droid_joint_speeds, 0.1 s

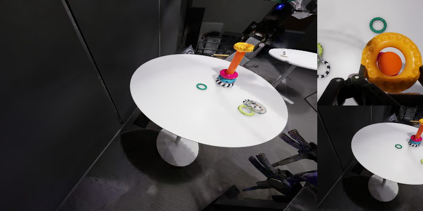R joints -10 33 -13 -92 40 112 59, 660 -127 208, 10 50 -86, 98 -18 1, 79. Camera 348 501 364, 62 -30 -73, -43 -90 1

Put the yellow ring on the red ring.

[0.01, 0.01, -0.01, 0.02, 0.01, -0.01, 0.00, 0.37]
